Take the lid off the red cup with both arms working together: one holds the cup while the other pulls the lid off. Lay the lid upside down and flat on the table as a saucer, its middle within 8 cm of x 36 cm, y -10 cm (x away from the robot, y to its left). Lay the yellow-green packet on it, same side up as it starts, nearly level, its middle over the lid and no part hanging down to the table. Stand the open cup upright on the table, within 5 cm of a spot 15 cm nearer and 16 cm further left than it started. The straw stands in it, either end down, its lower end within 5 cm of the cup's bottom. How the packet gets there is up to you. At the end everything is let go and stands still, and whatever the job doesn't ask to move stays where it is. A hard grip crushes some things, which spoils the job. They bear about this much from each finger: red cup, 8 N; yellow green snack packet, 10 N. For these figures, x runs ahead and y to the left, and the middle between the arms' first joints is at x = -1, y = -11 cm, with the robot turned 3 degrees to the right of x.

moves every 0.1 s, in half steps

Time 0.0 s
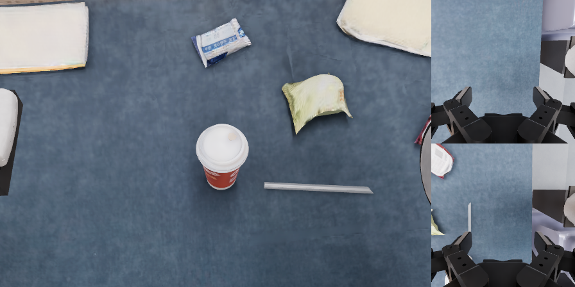C563 R564639304500600497502497400085e565553188 L436639302498600500503500400085e440553184

R496504504500500504500 L504506504500500496500
R491508507501500508500 L507510507501500494500
R482520518500502520500 L518524518501500484500
R476528526502502526500 L526534524502500478500
R469536533501502534500 L531544533501500472500
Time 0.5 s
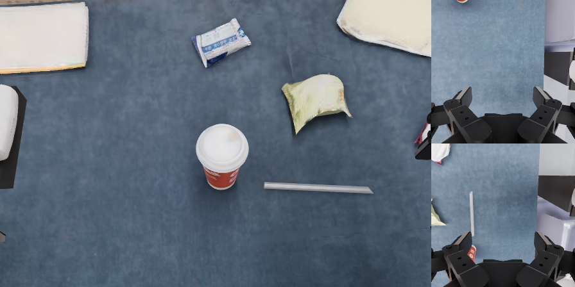C563 R560644308484599498501498400085e567551193 L440644306510599501504500400085e438551189

R465538537503502536500 L535548535501500470500
R463540537502502540500 L539548538503498468500
R465540537503502538500 L537546537503498468500
R463538537503502538500 L537546535503500468500
R464536539503502538500 L537546537503500470500
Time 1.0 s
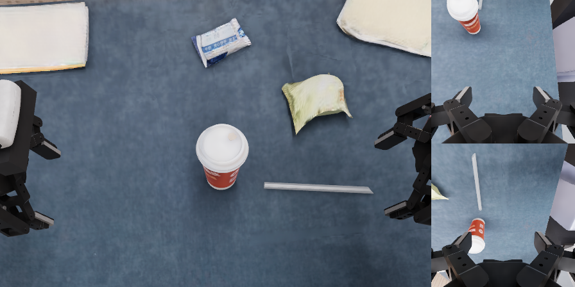C563 R551654317451587500499500400085e572547209 L450657314538592502505501400085e433547206

R464536541503502538500 L537546537503500470500
R464536541503502538500 L537546537503500468500
R462536541503502538500 L535546539503498468500
R464536539502502540500 L536546541503498468500
R468536539503504538500 L539544540503500468500
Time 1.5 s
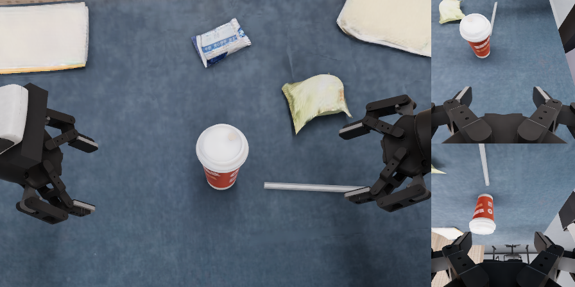C563 R541664326424564503496500400085e570547234 L460669323563578504506501400085e434546229

R466536541503504538500 L535546539503500468500
R464536541503502538500 L533546539503498468500
R466536541503502538500 L535544539503498468500
R468538539503502538500 L537546539503500468500
R466536539505502539500 L535546539503500470500
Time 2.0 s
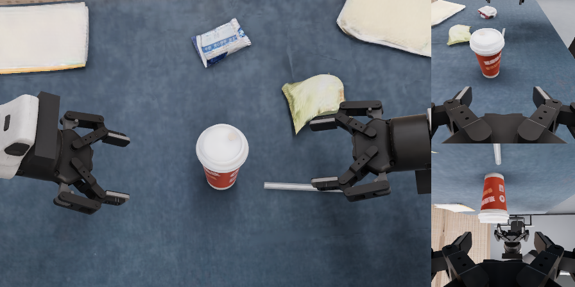C563 R532673335406533506494500400085e564556263 L469681332582556506507500400085e440553255

R463534535503502538500 L535546539503498470500
R461532529503504536500 L533544537503498470500
R476516516502502522500 L518526524502500480500
R481512510501502514500 L516524518501500484500
R479504510503500516500 L521518516502498482500
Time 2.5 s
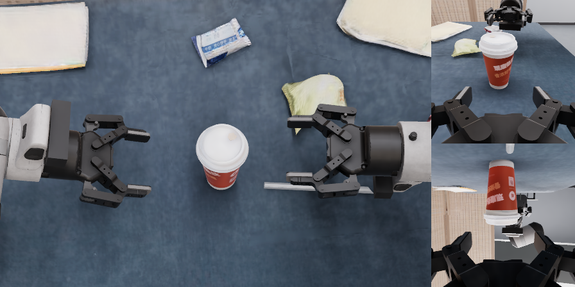C563 R524678340401510508492500400085e562568279 L476689338592538507508500400085e442565273

R475512506500502518500 L523532516502498480500
R488516503501500510500 L511526511501500490500
R496502504502500504500 L509512509501500492500
R497496506500500504500 L512506505501500490500
R494502501 L512518503501500490500
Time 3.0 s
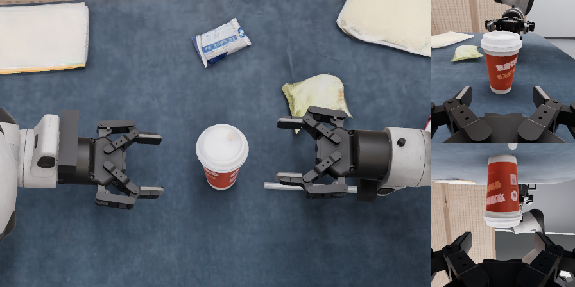C563 R521680341400502508491500400085e563573284 L480695340596528508508499400085e441572281

R494506501500500504500 L508518505501500492500
R496502504 L507510507501500492500
R498502502502500504500 L506506505
L506512505500500496500
L508510503501498494500
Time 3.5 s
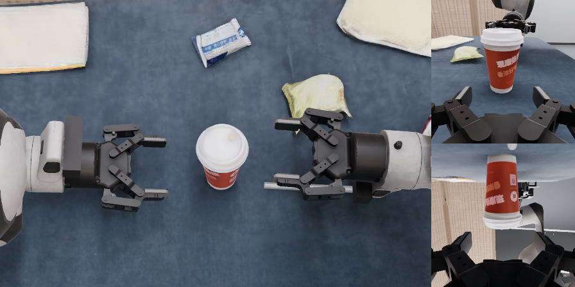C563 R520681340400500508492500400085e563574285 L481697340597523508508499400085e440577284

L506508503501498494500
L502506502
L500498504
hold
hold
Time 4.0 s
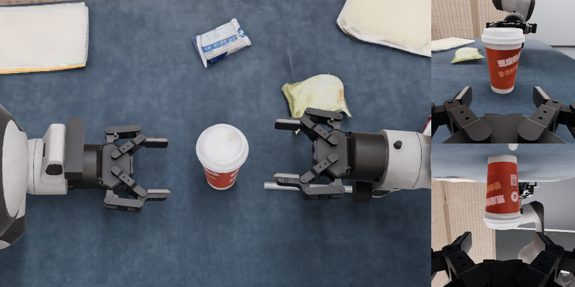C563 R520681341400500508492500400085e563575285 L482698341597521509509499400085e440578286

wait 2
R494502501 L506502501
R488502503 L514502501
R472504503 L530506503
R461504505 L540508504
R451506504 L554512505
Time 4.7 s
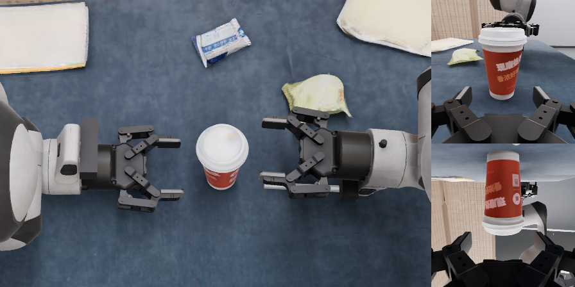C563 R514681342400499508492500400085e561575285 L489699341598520508509499400085e442578286

R449504505 L558514505
R451502504 L560516507
R459502504 L553514509
R476500502 L534510507
R480498502 L526508504
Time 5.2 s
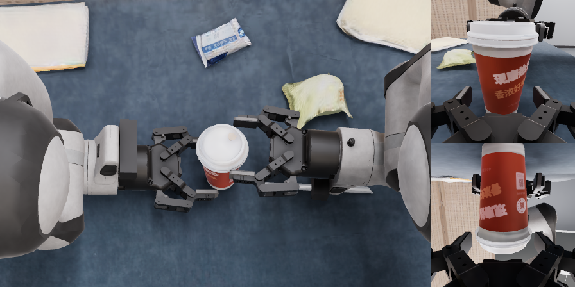C563 R504682343400499508492500400085e557575285 L501702342598520508509499400085e447580286

R478498502 L524508504
R474500502 L528510504
R482500500 L522508504
R488498501 L514506503
R488498501 L512504503
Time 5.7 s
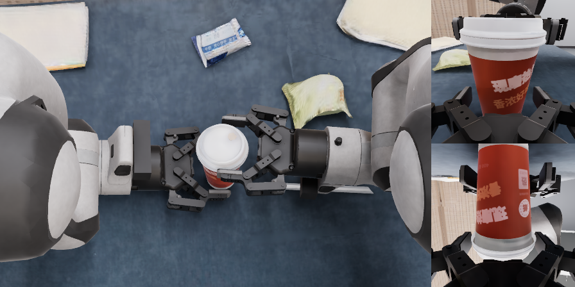C563 R499682343400499508492500400085e555575285 L507703342598520508509499400085e449581287

R484500501 L514506503
R484500501 L514506503
R488498501 L510504503
R490498501 L508504503
R494500501 L506504503
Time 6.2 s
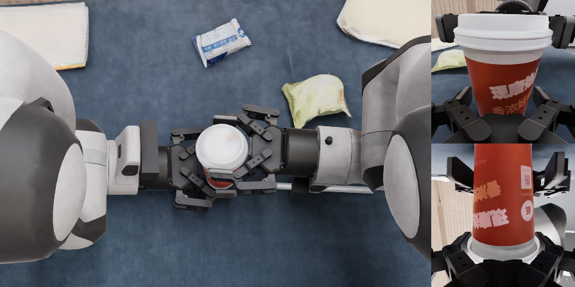C563 R495682343400499508492500400085e554575285 L509703342598520508509499400085e450581287

L504504502
hold
hold
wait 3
R500498500 L500500500502500500468
L500500500502500500468
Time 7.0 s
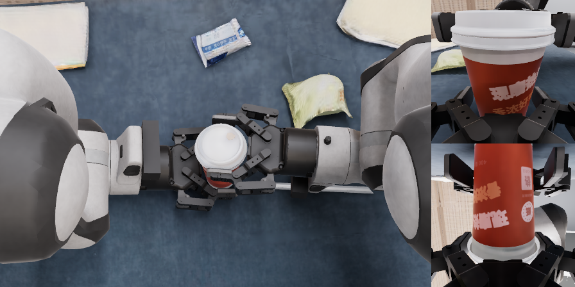C563 R495682343400499508492500400085e554575284 L510703343597521509509499400078e450582287

L500500500500500500471
L498500500500500500480
R500500498500500500490 L498498500500500500489
R502500498500500500490
R500500500500500500493
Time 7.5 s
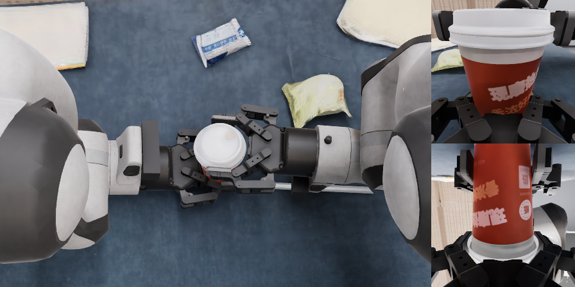C563 R495682343400500509491500400081e554575284 L509704343597521509509499400053e450582287

R500500500500500500494
R498498498496500500494
R500498498494500499494
R500494500490500501490
R500492500484500501490
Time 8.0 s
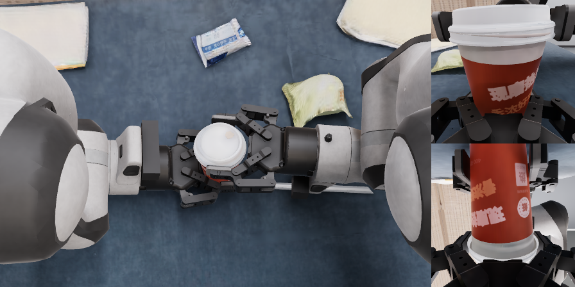C563 R495681343400500509491494401081e554573283 L509703343597521509509499400053e450582287

R502478496484500501490
R505466494488500501490
R511446489492500501490
R517444487
R517454487
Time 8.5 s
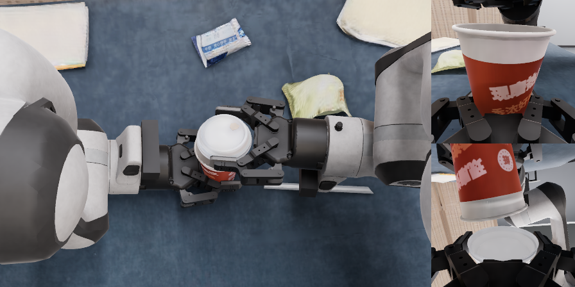C563 R497670341400500509491486401081e556566276 L509703343597520509509499400053e450581287

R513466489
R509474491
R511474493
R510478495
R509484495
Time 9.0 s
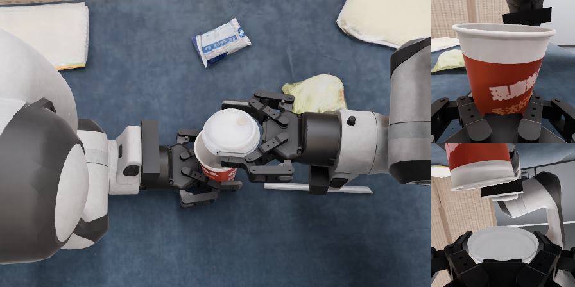C563 R499663339400500509491486401081e558561270 L509703343597521509509499400053e450582287

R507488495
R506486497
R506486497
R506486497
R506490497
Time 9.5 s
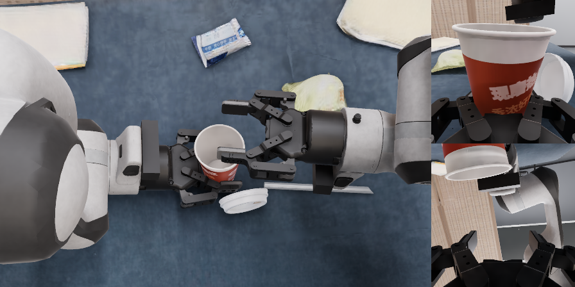C563 R500660338400500509491486401071e559559268 L509703343597521509509499400053e450582287

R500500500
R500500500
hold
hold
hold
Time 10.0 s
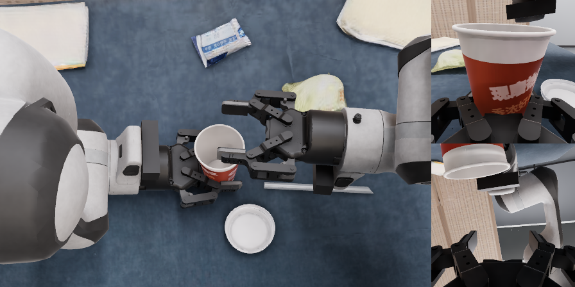C563 R500660338400500509491486401071e559559267 L509703343597521509509499400053e450581287

hold
hold
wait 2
R504504498500500498514 L498496498
R508508497502498496514 L494492495
R521516492503496490511 L487482489
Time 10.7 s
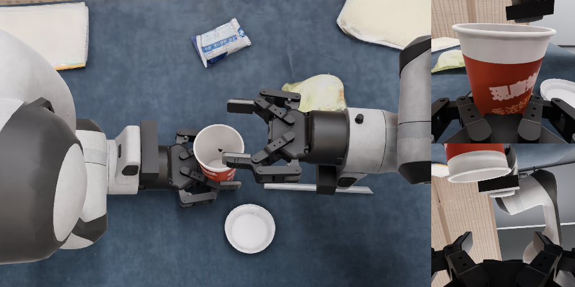C563 R502661338400502508492487401084e560558267 L509703342597521509509499400053e449581286

R529522489503496486500 L484472482
R537528485504496482500 L474472474
R540532479504494480500 L469476469
R542536478504492478500 L461486462
R542534480504494480500 L457492460
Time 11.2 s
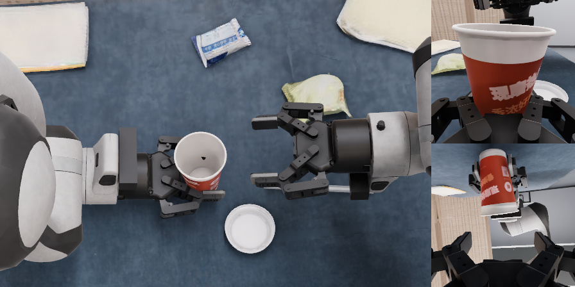C563 R512669334402520503495491401085e561557265 L501698335597521509509499400053e446575283

R536536481504494480500 L458496458
R530540479504494480500 L458496458
R524544478504492478500 L458494458
R520546476504494478500 L456496458
R518548474504494480500 L456496458
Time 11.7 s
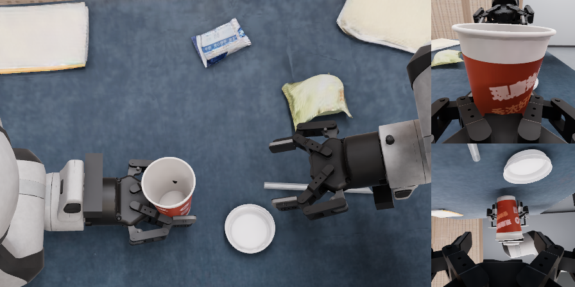C563 R519681328408538499499495400085e561557264 L489698325597521509509499400053e441572280

R518548474504494480500 L458496458
R518550476504494480500 L460496458
R518550478504494478500 L458496458
R516550475504492480500 L455496460
R518550476504492480500 L455494460
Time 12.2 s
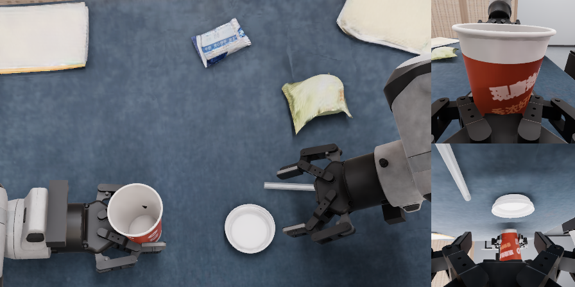C563 R524694322417555495505499400085e559557264 L478698314597521509509499400053e436570279

R516544479504494482500 L458494458
R514540481503496484500 L460496458
R507524487501496490500 L461500460
R505516492501498494500 L465500467
R502508498 L480500480
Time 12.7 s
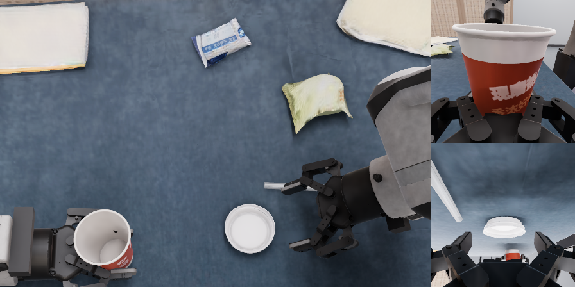C563 R527701319423564494508500400085e558557265 L468698305597521509509499400053e431570278

R500506498 L485506485
R498504498 L487512485
L483512484
L487510491
L492510495
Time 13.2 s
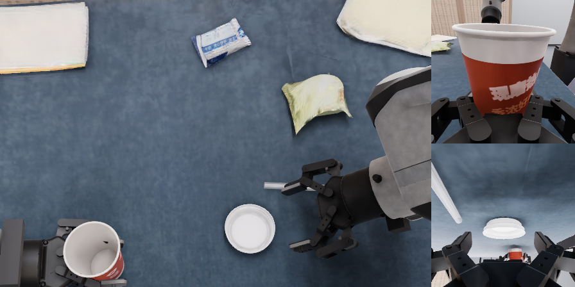C563 R527701319423564494508500400085e558557265 L465701302597521509509499400053e428572279

L496512496
L496508496
L496506498
L496508498
L498508500
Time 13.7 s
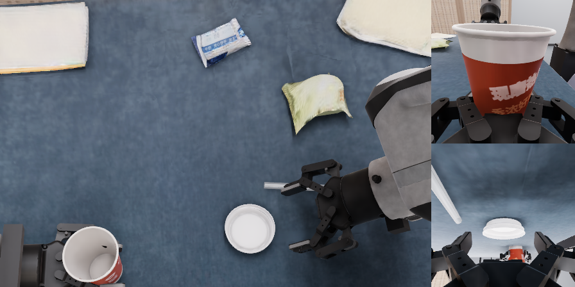C563 R527701319423564494508500400085e557558265 L464703301597521509509499400053e428574281

L500504500
L502500502500500500523
L502500500500500500523
L500500500500500500520
L500500500500500500512
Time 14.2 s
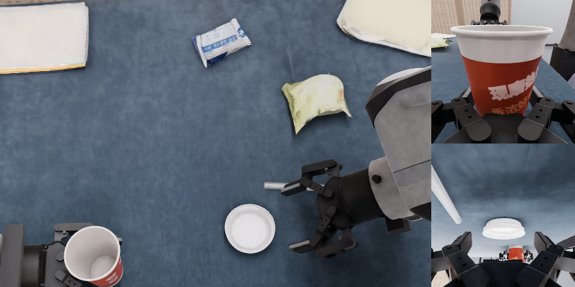C563 R527701319423564494508500400085e557558265 L464704301598521508509499400074e428575282

hold
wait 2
R496502500
R490506499
R480514498
R472520497
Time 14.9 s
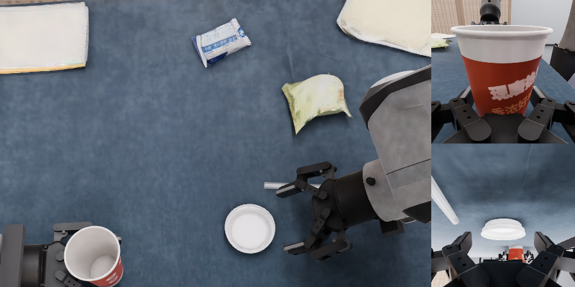C563 R524703318423564494508500400085e556558266 L464704301598521508509499400076e428575282

R466522499
R464520499
R468514499
R472510499
R474506500
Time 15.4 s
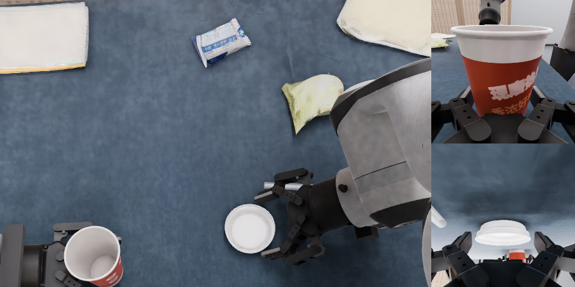C563 R516707318423564494508500400085e552561269 L464704301598521508509499400076e428575282

R474506500
R476506498
R480506500
R488504501
R492504501
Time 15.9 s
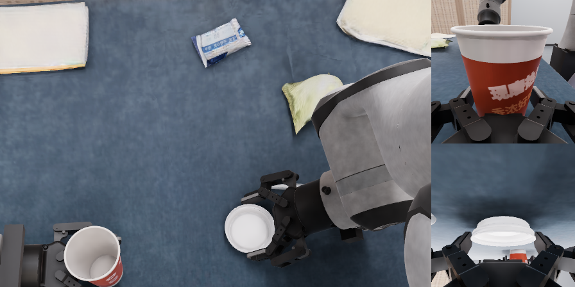C563 R511708317423564494508500400085e550561269 L464704301598521508509499400076e428575282

R496502500500500498490
R498500500500500498490
R500500500500500500493
R500500500500500500494
R500500500500500500494
R500500500500500500494
R500494500
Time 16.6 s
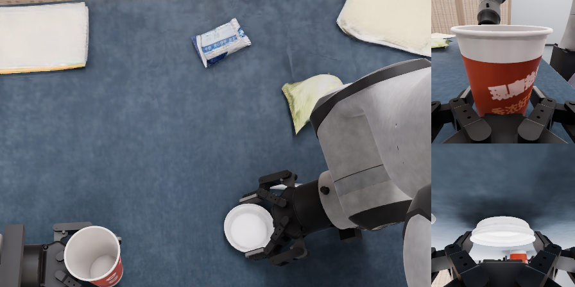C563 R510708317423564494508500400081e550561269 L464704301598521508509499400076e428575282

R500490500
R500478498
R500472498
R500476498
R502484498
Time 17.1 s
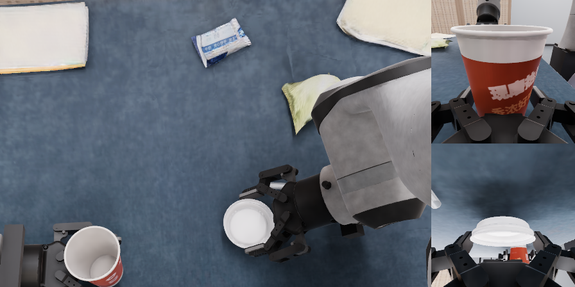C563 R510703318423564494508500400081e552559265 L464704301598521508509499400076e428575282

R502494496
R502496498
hold
hold
hold
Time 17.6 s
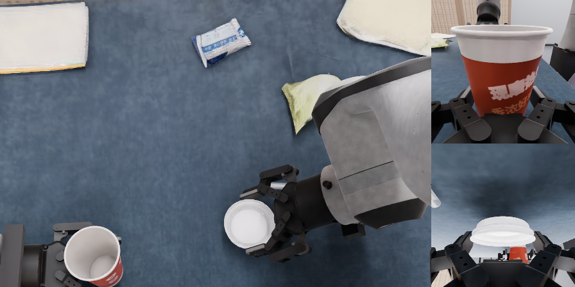C563 R510703317423564494508500400081e552558265 L464704301598521508509499400076e428575282

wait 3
R496500496
R493500493
R484502482
R476504478
R476508474
R482508480
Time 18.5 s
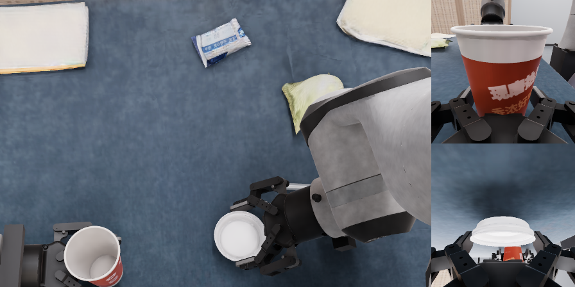C563 R506704312423564493508499400081e551558263 L464704301598521508509499400076e428575282

R485508487
R491504493
R492508495
R494512497
R494516495
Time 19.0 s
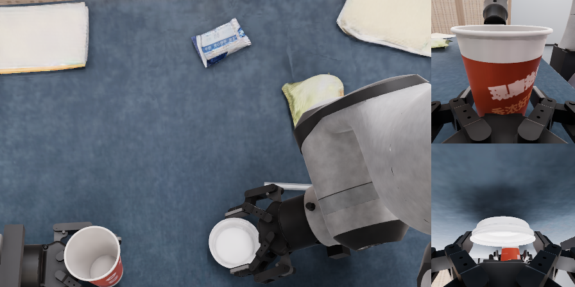C563 R504705310423564494508500400081e549558264 L464704301598521508509499400076e428575282

R494512497
R496510502
R498512502
R498514502
R498510502
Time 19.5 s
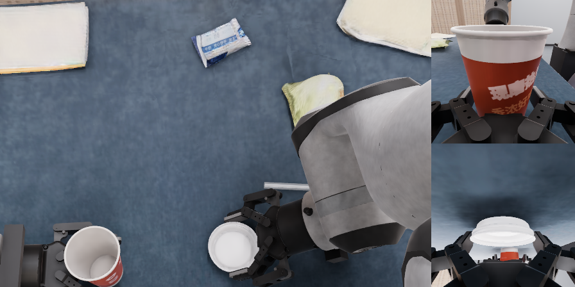C563 R504708309424564494508500400081e548559266 L464704301598521508509499400076e428575282

R498504504500500500514
hold
hold
hold
hold
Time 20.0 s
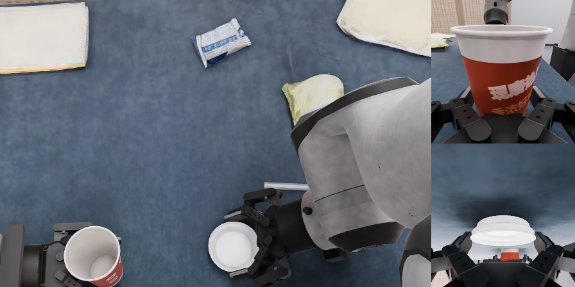C563 R504708310424564494508500400085e548559266 L464704301598521508509499400076e428575282

hold
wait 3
R502498500 L494498499
R506496501 L486496499
R514494501 L466490497
R522490500 L452486496
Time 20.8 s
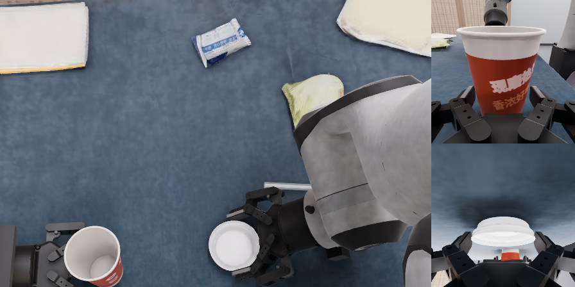C563 R505708310424564494508500400085e549559266 L459703300597521509509500400076e427574281

R528482501 L440478497
R528474501 L438472498500500502500
R524468502 L443460507497500508500
R522466502 L451448514497498510500
R516474499 L469458511499500508500
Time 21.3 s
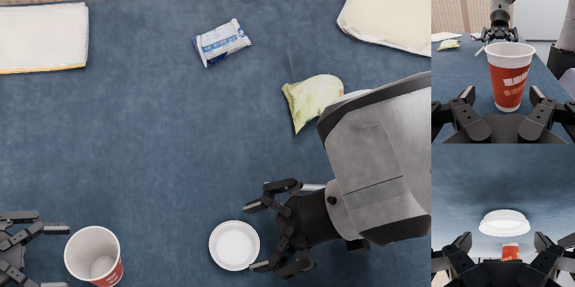C563 R512701311424564494508500400085e554556261 L445693303596525510510500401076e423567273

R514476503 L485460515497500510500
R514476505500500498500 L492454525495498514500
R515472509 L491440535497498516500
R515474511501500494500 L495440534499498516500
R515480513501498494500 L503452532497498514500
